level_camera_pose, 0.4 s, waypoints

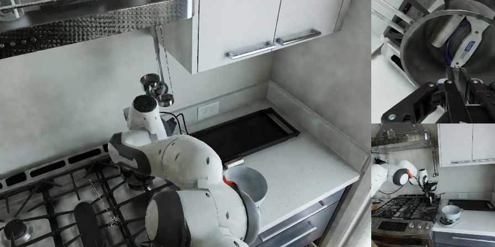R -184 858 859, -19 91 36, -33 29 -90, 14. Camera 1035, 0 64 76, 100 0 0
R454714465481591536467529410014

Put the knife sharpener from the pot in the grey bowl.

R451729471482591536468529410014
